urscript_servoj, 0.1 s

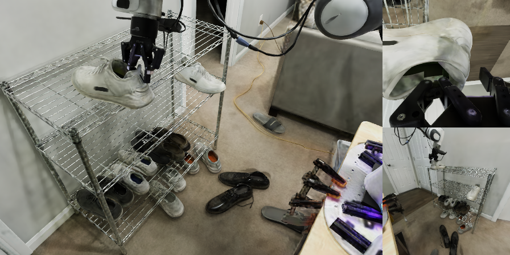R joints 16 49 -10 -56 36 96 -93, 712 252 237, -16 44 -88, -98 -13 12, 52. Camera 200 664 647, 44 -58 -69, -78 -62 2
servoj([0.2752, 0.8516, -0.1730, -0.9779, 0.6300, 1.6820, -1.6245])
rq_move(103)

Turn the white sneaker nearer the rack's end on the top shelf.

servoj([0.2775, 0.8438, -0.1609, -1.0069, 0.6389, 1.7295, -1.6547])
